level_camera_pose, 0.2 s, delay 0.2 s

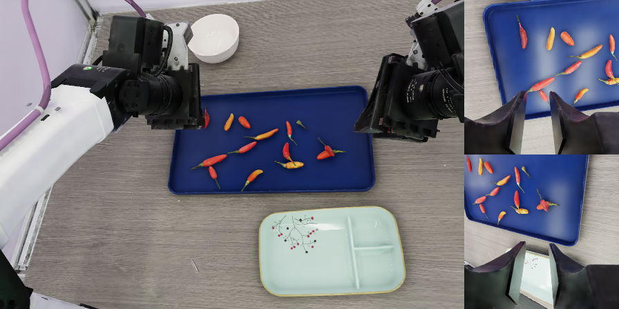R 92 568 329, -42 76 49, 86 51 -6, 28. L -191 587 388, 17 84 52, 98 -9 -17, 29. Camera 704, -18 87 46, 98 20 0
R523642332458576549586551494028 L452647347517584552598491483029

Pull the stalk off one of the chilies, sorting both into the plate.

R509647341443577529579560494028 L451655356507594533600496492029
